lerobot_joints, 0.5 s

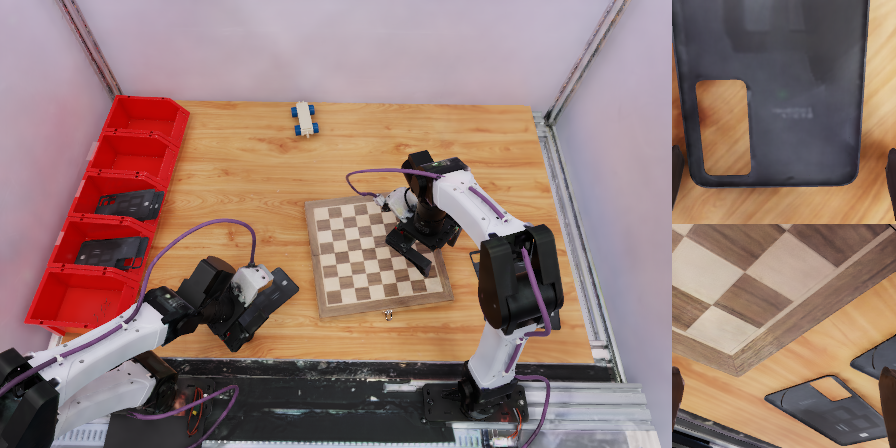R joints 18 103 78 -66 1 -31, 284 -240 80, -3 -4 -100, 76 -65 1, 91. L joints -36 57 22 -25 6 10, 155 175 20, 33 -38 -86, -74 -67 1, 91. Camera -157 -26 992, 49 0 -87, 2 -100 1
{"right_j1.pos": 17.8, "right_j2.pos": 103.3, "right_j3.pos": 77.5, "right_j4.pos": -66.3, "right_j5.pos": 1.1, "right_j6.pos": -31.5, "right_grip.pos": 99, "left_j1.pos": -35.9, "left_j2.pos": 57.1, "left_j3.pos": 21.7, "left_j4.pos": -24.9, "left_j5.pos": 6.5, "left_j6.pos": 10.0, "left_grip.pos": 99}

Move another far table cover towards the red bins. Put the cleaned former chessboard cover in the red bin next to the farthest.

{"right_j1.pos": 7.3, "right_j2.pos": 97.4, "right_j3.pos": 72.4, "right_j4.pos": -62.6, "right_j5.pos": 3.0, "right_j6.pos": -60.7, "right_grip.pos": 100, "left_j1.pos": -36.5, "left_j2.pos": 56.9, "left_j3.pos": 22.4, "left_j4.pos": -24.3, "left_j5.pos": 4.5, "left_j6.pos": 9.3, "left_grip.pos": 100}
